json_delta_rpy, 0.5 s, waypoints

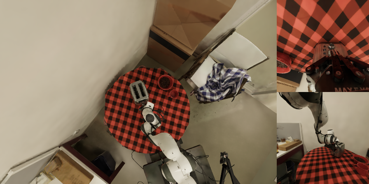R 732 71 99, 31 0 -95, -2 100 -1, 0. Camera 734 124 1544, 10 -3 -99, -34 -94 0

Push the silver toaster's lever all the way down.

{"arm": {"position": {"x": 0.0, "y": 0.0, "z": -8.0}, "rotation": {"roll": 0.1, "pitch": 0.0, "yaw": 0.1}, "grip": 0.00}}
